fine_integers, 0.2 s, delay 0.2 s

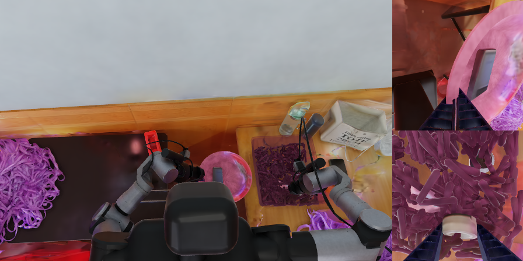R 255 -474 51, 14 2 -99, 14 -99 0, 48. L 313 -56 81, 5 -56 -83, 7 -82 56, 4. Camera -15 -10 1331, 42 -2 -91, -5 -100 0
25481,-47449,5070,-31119,-2254,-2257,4796,31277,-5577,8110,25443,1149,387,406

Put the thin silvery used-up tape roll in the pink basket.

25032,-47502,8773,-31121,-2256,-2253,420,31270,-5568,8094,25433,1151,394,0
